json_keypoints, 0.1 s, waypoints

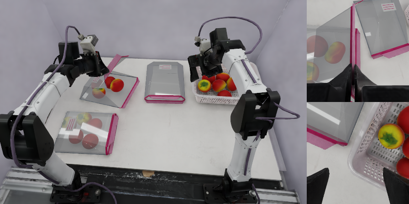R 465 -222 189, 45 28 -85, 37 -92 -10, 87. L 465 202 242, 74 -45 -50, -34 -89 31, 3. Camera -129 -27 838, 57 3 -82, 1 -100 -3
{"right": {"points": [411.0, -255.6, 290.8, 445.1, -173.1, 194.3, 484.6, -271.8, 183.2]}, "left": {"points": [376.6, 256.5, 301.5, 461.4, 191.8, 245.2, 469.2, 212.5, 238.1]}}

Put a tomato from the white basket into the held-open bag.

{"right": {"points": [413.6, -286.9, 278.4, 445.3, -212.7, 174.7, 473.2, -315.3, 164.9]}, "left": {"points": [376.5, 256.6, 301.5, 462.1, 194.0, 244.6, 468.7, 211.8, 238.4]}}
